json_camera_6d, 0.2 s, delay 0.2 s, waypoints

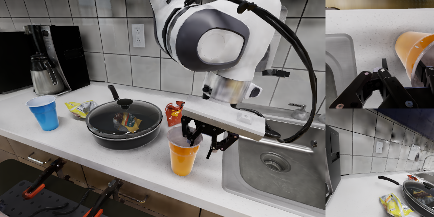R 99 112 425, -16 85 50, -92 -31 23, 44. Camera 370, 1 -89 -46
{"arm": {"position": [0.099, 0.112, 0.425], "rotation": [-0.350, 0.429, -0.833, -0.924, -0.306, 0.230], "gripper": 0.044}}

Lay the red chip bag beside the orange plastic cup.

{"arm": {"position": [0.090, 0.046, 0.406], "rotation": [-0.349, 0.430, -0.833, -0.925, -0.302, 0.232], "gripper": 0.084}}
